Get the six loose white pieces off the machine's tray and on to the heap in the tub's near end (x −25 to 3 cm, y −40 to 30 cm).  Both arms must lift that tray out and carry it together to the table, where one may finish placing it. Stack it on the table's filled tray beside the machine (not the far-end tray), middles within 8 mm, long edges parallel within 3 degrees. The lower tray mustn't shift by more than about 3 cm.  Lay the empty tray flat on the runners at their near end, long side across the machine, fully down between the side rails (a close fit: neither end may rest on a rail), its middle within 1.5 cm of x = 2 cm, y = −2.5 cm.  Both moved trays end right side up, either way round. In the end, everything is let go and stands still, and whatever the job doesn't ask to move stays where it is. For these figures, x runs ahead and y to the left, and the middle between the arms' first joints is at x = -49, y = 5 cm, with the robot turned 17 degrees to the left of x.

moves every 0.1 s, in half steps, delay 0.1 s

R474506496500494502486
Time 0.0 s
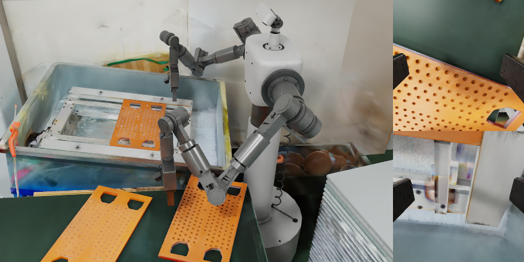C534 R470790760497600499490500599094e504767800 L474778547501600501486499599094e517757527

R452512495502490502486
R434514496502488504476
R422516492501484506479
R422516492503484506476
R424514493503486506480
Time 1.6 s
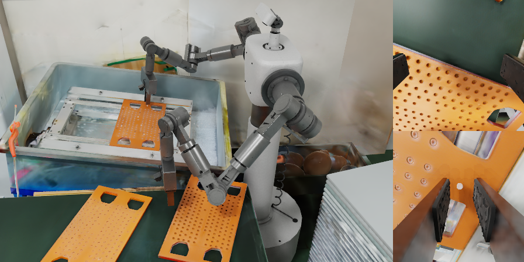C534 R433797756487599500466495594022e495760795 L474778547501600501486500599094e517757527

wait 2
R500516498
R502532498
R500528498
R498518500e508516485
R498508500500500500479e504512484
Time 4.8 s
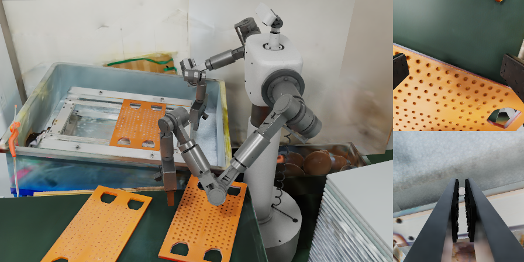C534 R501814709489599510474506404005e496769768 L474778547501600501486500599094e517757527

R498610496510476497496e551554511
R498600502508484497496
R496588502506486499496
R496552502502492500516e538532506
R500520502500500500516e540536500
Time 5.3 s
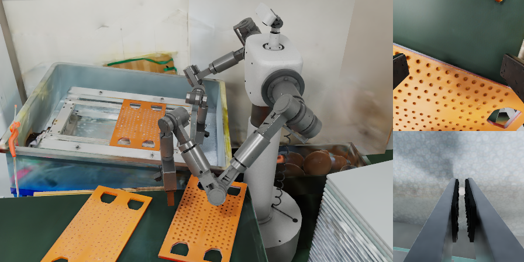C534 R501839707488598515496514401009e504777769 L474778547501600501486500599094e517757527

R502506500500502500506
hold
hold
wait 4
R502466500498506500500
R504430500496512502500
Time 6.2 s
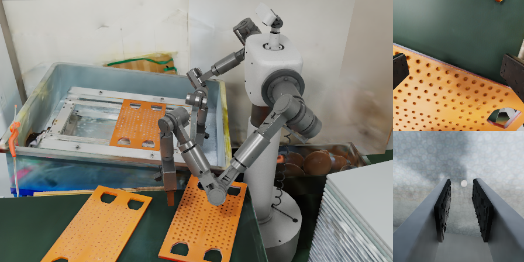C534 R502839707488598515495514401020e508781769 L474778547501600501486500599094e517757527

R504398498492516503500e497498472
R508378497490520503500e490490459
R485388489488546503500
R456400480483568504500
R434432474481582506500
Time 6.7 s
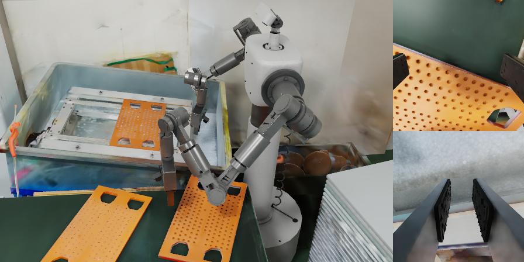C534 R500812706489599509465505407020e505778761 L474778547501600501486500599094e517757527

R420460470483592506500
R416474472483594504500e484480476
R417476470483592504500e482480478
R414478472485592505500
R418480472485592505500
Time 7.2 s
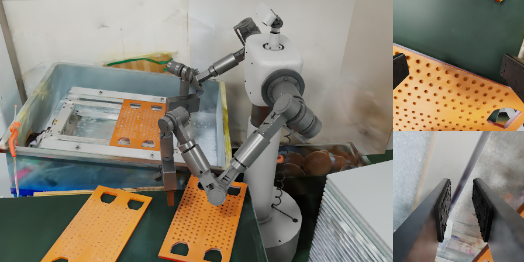C534 R478802699489599503405491469020e502773752 L474778547501600501486500599094e517757527

R419482470486592503500
R417484470486594503500
R419486468488594503500
R419490470490594501500
R419488468488592501500
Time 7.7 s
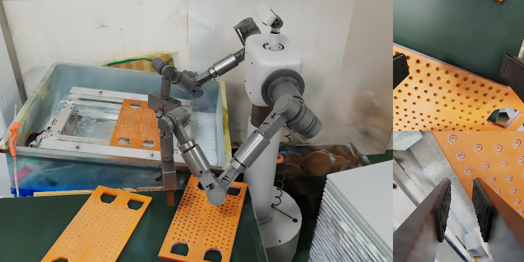C534 R455798691488599501420490559020e500767738 L474778547501600501486500599094e517757527

R417488470488594501500
R426500479492562501500
R431512489496528500500
R462508496498512500500
R490500499
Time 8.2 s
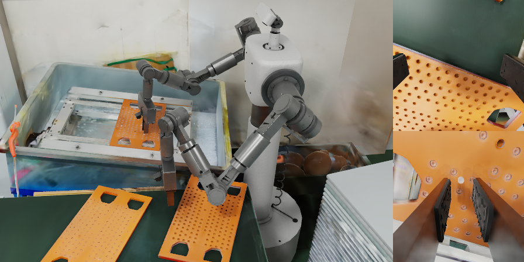C534 R436798686488599500465495594020e497758728 L474778547501600501486500599094e517757527

hold
hold
R502514496
R503528494
R500528496
R498520500
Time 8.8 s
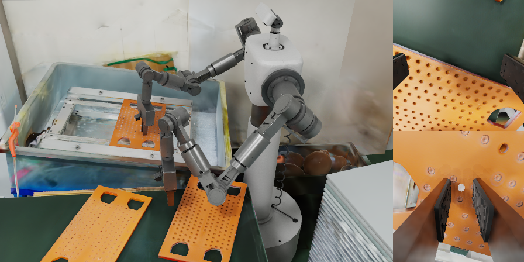C534 R435801685487599500466496594020e497759728 L474778547501600501486500599094e517757527

R498508500502500500480
R500502500502500500480
R502502496
R504504498
hold
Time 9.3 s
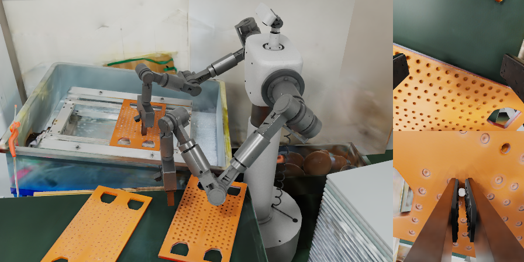C534 R435803686487599501466494594005e498759728 L474778547501600501486500599094e517757527

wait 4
R524476502502488500496
R548452505502474500496
R569472513506440501496
R586498520510412499496
R590512527512408499496
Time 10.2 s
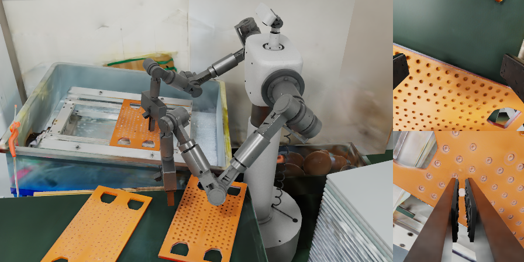C534 R447797686487599500435491576005e499763732 L474778547501600501486500599094e517757527

R590512525512406499496
R590514525512404499496
R588516525512406497496
R586518524515408495496
R586518524517406496496
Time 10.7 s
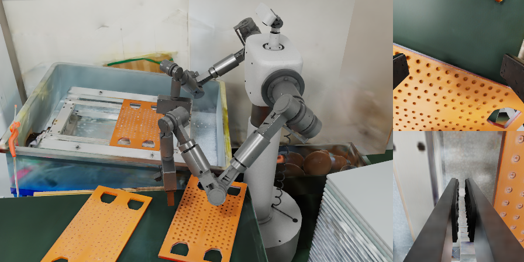C534 R472800693488599500401488493005e502772745 L474778547501600501486500599094e517757527

R586520524516406498496
R586522522517406496496
R582526524517406494496e491498533
R582530522517406496496e487494531
R564562520517418496496
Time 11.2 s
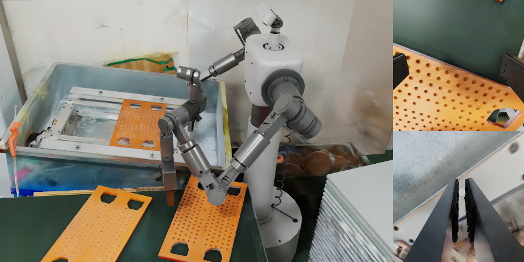C534 R495807699489599507446500416005e502775754 L474778547501600501486500599094e517757527

R545590514517430496496
R519604510515456495496
R500608504510478497496
R494598503508486499496e544540518
R494586501506486499496e551544509
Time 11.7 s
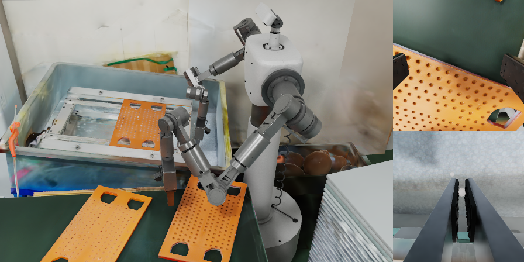C534 R502831701488598514491513401005e505778762 L474778547501600501486500599094e517757527

R500552500502492498516
R502520502500500498516
R500506502500500500506e518514498
Re518512496
hold
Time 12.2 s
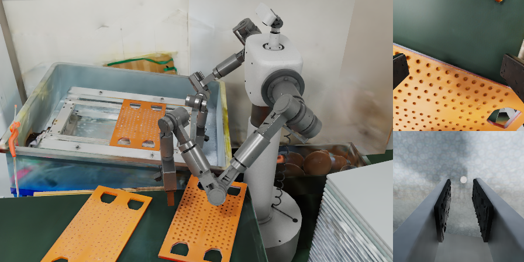C534 R501841701488598515496514401020e512784764 L474778547501600501486500599094e517757527

hold
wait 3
R502464500498506500500
R504428500496512502500
R506398499492518503500
R508378497492520503500e478480460
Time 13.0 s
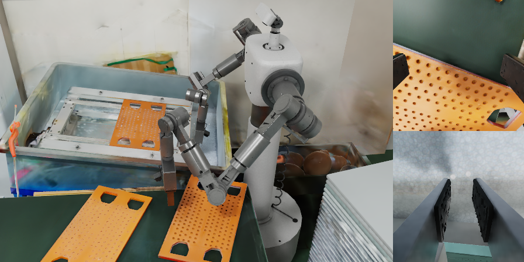C534 R502831702488598513489512401020e511783762 L474778547501600501486500599094e517757527

R480384498487544505500
R478440498490534503500e477480486 Le500500500
R472444501490540503500
R435442504485576505500
R413460502483590504500
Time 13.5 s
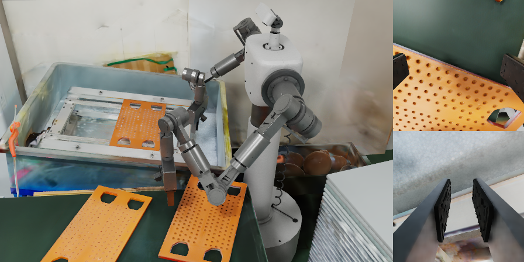C534 R496808702489599508450501413020e506778755 L474778547501600501486500599094e517757527

R409472505483592504500
R409474505483594504500
R409476503483594504500e485484492
R407478505485594505500e483480488
R409482505488594503500
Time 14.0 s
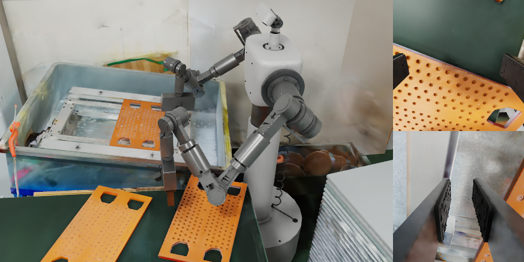C534 R471800704489599502401489487020e503774752 L474778547501600501486500599094e517757527

R411484503486594503500
R411486503488594503500
R411488503488594501500
R409486503488592501500
R409488505488594501500
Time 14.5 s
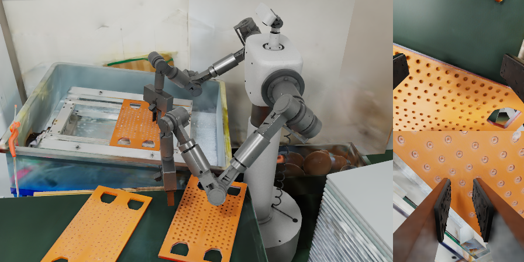C534 R447796705488599501432491573020e499768744 L474778547501600501486500599094e517757527

R419500502492562501500
R428514501496530500500
R462508500500512500500
R492500499
hold
